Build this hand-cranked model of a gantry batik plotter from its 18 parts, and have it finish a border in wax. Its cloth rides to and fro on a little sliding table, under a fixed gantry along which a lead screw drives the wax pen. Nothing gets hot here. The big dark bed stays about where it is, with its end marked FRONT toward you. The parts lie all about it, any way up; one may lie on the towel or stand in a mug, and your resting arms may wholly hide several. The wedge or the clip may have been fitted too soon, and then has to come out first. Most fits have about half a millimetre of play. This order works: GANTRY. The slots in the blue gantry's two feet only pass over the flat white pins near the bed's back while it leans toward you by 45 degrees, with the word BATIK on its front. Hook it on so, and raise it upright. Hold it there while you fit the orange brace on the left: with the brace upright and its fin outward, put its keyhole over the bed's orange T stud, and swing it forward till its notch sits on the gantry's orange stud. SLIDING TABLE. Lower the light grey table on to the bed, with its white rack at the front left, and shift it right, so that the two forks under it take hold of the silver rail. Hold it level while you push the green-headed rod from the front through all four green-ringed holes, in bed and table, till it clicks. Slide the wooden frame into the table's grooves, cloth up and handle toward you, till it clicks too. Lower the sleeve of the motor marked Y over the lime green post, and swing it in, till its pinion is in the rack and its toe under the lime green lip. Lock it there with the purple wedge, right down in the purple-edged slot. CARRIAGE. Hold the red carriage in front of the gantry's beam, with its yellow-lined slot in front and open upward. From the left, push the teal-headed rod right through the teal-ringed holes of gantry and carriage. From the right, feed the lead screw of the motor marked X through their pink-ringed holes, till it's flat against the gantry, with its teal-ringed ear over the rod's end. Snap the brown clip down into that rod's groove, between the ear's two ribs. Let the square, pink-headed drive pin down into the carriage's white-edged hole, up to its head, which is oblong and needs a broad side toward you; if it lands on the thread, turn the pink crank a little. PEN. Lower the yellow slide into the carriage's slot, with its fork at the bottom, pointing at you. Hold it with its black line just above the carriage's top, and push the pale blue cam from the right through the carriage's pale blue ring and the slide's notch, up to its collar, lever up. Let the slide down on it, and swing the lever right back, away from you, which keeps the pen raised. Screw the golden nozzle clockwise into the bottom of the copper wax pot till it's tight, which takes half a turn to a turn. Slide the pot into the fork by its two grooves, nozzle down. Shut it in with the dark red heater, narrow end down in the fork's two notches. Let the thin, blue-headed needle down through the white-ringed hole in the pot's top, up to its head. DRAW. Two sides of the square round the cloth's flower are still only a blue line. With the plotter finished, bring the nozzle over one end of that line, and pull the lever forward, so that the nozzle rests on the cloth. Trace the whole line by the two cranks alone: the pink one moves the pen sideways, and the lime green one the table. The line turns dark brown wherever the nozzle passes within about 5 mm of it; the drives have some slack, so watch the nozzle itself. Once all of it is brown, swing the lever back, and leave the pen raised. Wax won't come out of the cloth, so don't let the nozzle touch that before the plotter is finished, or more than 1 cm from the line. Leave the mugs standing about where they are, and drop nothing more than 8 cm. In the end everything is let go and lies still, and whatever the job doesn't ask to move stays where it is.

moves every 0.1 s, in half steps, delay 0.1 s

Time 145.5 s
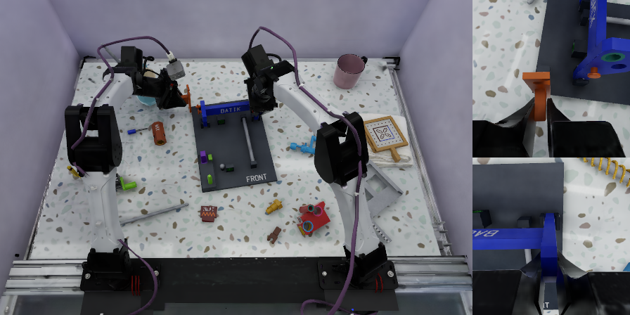C561 R516717411491590542599501517012 L462719421583550526530499405012

L529500504506506487490
L531500505506508487490
L523492508507506488490
L518488510511508490490
